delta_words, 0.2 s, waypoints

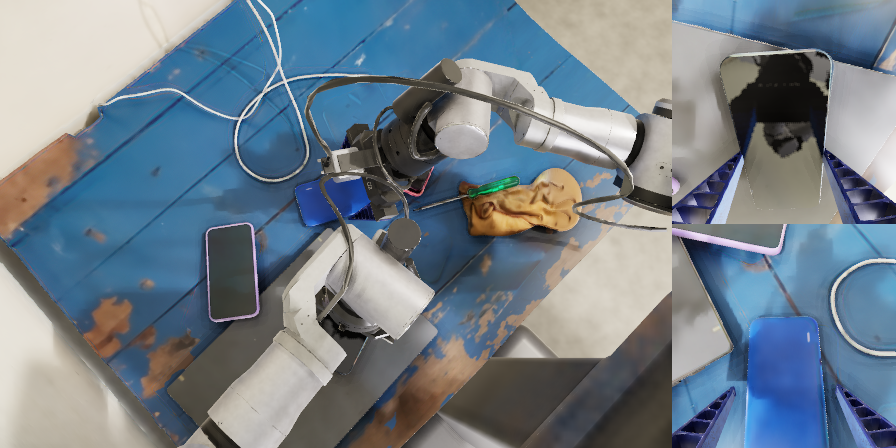R 13 880 269, -58 79 -17, -29 -1 96, 94. L 22 853 58, -2 100 -4, 87 0 -50, 74. Camera 907, 0 97 23, 100 0 0

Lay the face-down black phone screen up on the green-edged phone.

R down 7 tipnear 1 open 1 L tipaway 0 close 41
